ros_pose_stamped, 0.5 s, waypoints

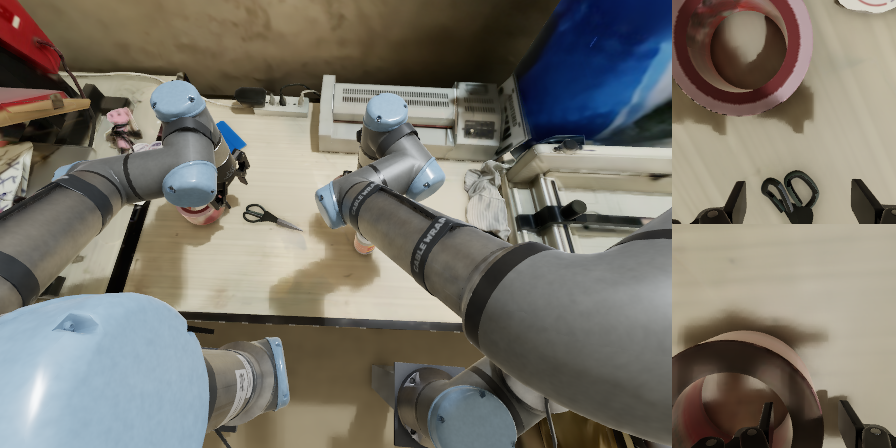R 492 -90 43, 0 0 -100, 0 -100 0, 48. L 442 247 89, 0 0 -100, 92 -39 0, 74. Camera 101 -28 766, 38 2 -92, 7 -100 1
right_pose: {position: {x: 0.4922, y: -0.0904, z: 0.0428}, orientation: {x: -1.000, y: 0.000, z: -0.002, w: 0.001}}
right_gripper: {position: 0.0482}
left_pose: {position: {x: 0.4424, y: 0.2474, z: 0.0893}, orientation: {x: 0.834, y: 0.551, z: -0.001, w: 0.000}}
left_gripper: {position: 0.0735}

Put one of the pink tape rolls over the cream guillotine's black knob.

right_pose: {position: {x: 0.4914, y: -0.0904, z: 0.0425}, orientation: {x: -1.000, y: 0.001, z: -0.002, w: 0.001}}
right_gripper: {position: 0.0071}
left_pose: {position: {x: 0.4424, y: 0.2474, z: 0.0894}, orientation: {x: 0.834, y: 0.551, z: -0.001, w: 0.000}}
left_gripper: {position: 0.0743}
